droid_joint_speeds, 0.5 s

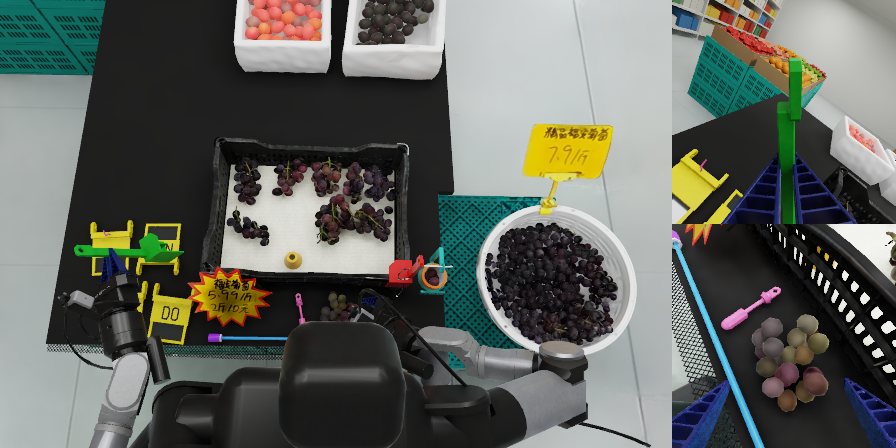R joints -28 -64 81 -123 11 24 -40, 228 -68 72, 37 65 -67, 87 -49 1, 102. L joints 39 43 8 -126 -65 29 -54, 342 488 296, 93 37 -6, 34 -77 54, 12. Camera 79 -8 1394, 29 -1 -96, 1 -100 2

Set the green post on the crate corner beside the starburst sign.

[0.00, 0.00, 0.00, 0.00, 0.00, 0.00, 0.00, 0.00, 0.16, 0.17, -0.09, -0.12, -1.35, -0.23, -0.46, 1.00]
